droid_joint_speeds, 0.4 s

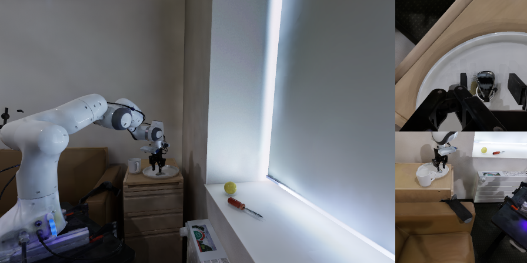R joints 12 67 10 -56 -9 121 15, 739 234 85, -2 1 -100, -8 100 1, 56. Camera -214 -837 553, 79 60 -13, 61 -80 2

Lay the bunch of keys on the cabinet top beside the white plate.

[0.00, 0.06, 0.00, 0.04, 0.00, 0.02, 0.00, 0.36]
